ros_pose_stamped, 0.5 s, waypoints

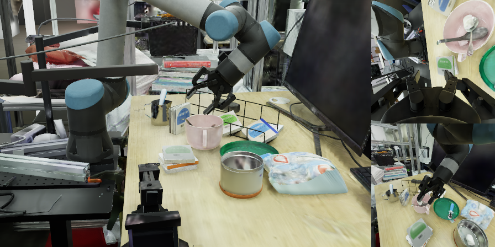R 331 -120 186, -69 12 -72, 69 -20 -70, 60. Camera 27 -1256 586, 21 91 -37, 97 -23 0
pose: {position: {x: 0.3305, y: -0.1201, z: 0.1861}, orientation: {x: -0.730, y: -0.570, z: 0.253, w: 0.279}}
gripper: {position: 0.0603}

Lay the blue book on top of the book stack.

pose: {position: {x: 0.3440, y: -0.0028, z: 0.1558}, orientation: {x: -0.876, y: -0.442, z: 0.176, w: 0.083}}
gripper: {position: 0.0604}
